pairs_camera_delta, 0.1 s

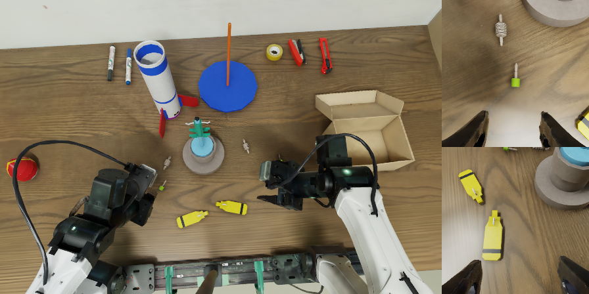R 105 96 708, -73 13 67, 15 -93 34, 54. L -190 119 740, 24 -16 96, 90 41 -16, 34. Camera 835, 0 -34 -94

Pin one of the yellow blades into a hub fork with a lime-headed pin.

R: position x=+13 y=+42 z=+26 rotation rx=+0.2 ry=+3.2 rz=+0.1 grip=+1 | L: position x=+1 y=+13 z=+22 rotation rx=-2.6 ry=+0.2 rz=-0.1 grip=+1
